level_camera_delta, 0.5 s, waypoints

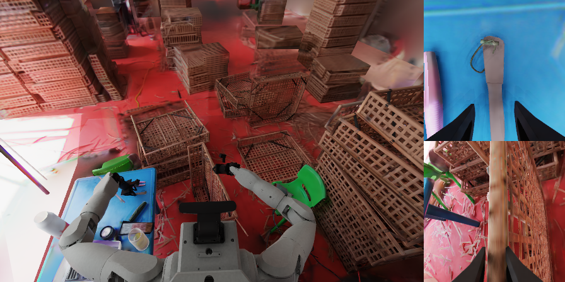R 8 1120 805, -58 66 48, 81 50 30, 19. L -559 1238 691, 40 92 3, 11 -1 -99, 39. Camera 1486, -1 72 69, 100 1 0

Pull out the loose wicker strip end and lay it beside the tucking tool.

R497500499501498502481 L546405479502512496501
